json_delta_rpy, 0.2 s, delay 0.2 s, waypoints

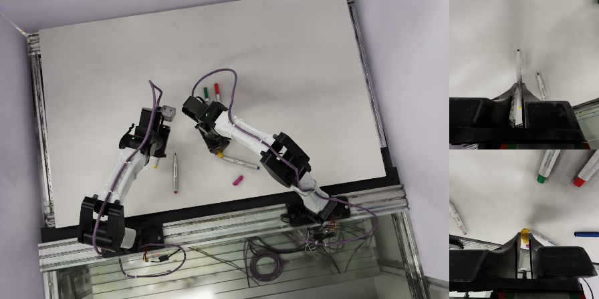R 253 -11 35, -9 7 -99, 30 -95 -10, 13. L 284 169 51, 26 -20 -94, -44 -90 7, 9. Camera 15 5 1390, 17 -3 -99, -16 -99 0

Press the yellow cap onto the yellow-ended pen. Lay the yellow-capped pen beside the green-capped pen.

{"right": {"position": {"x": 40.2, "y": -50.7, "z": 38.1}, "rotation": {"roll": 31.4, "pitch": 7.7, "yaw": -19.7}, "grip": 0.00}, "left": {"position": {"x": -75.3, "y": -120.7, "z": 20.0}, "rotation": {"roll": -23.4, "pitch": 11.3, "yaw": 8.5}, "grip": 0.00}}
